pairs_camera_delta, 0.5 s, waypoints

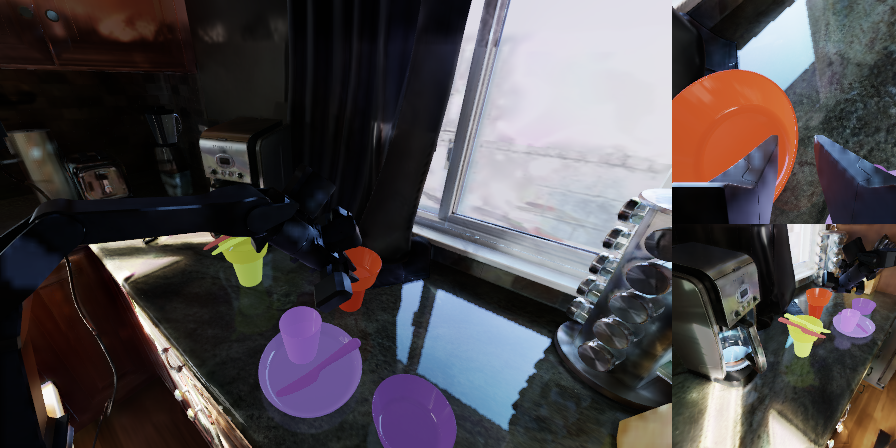R 31 95 525, 66 49 57, 13 67 -73, 20. Camera 478, 2 -88 -47

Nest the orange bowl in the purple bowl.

position x=+14 y=+11 z=+13 rotation rx=-0.1 ry=+0.3 rz=-0.1 grip=-1
